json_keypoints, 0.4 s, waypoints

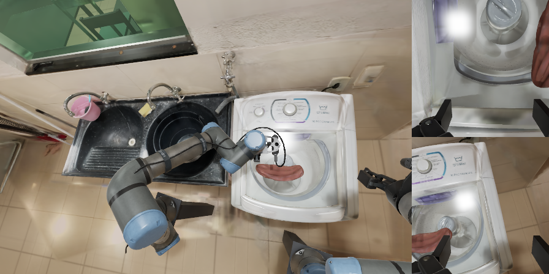R 369 -434 437, 50 2 -87, 0 -100 -2, 87. L 448 -45 97, 15 5 -99, -96 -24 -16, 87. Camera 192 -156 1120, 23 35 -91, 30 -91 -28
{"right": {"points": [309.2, -436.1, 541.3, 369.2, -380.1, 438.7, 369.3, -487.2, 436.2]}, "left": {"points": [430.0, -51.7, 215.9, 396.2, -58.1, 89.0, 499.0, -32.2, 105.8]}}

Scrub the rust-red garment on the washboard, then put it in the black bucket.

{"right": {"points": [309.9, -436.5, 541.7, 369.6, -379.9, 439.1, 368.9, -487.5, 435.8]}, "left": {"points": [350.2, -171.9, 199.1, 321.8, -174.2, 70.7, 425.6, -157.9, 92.3]}}
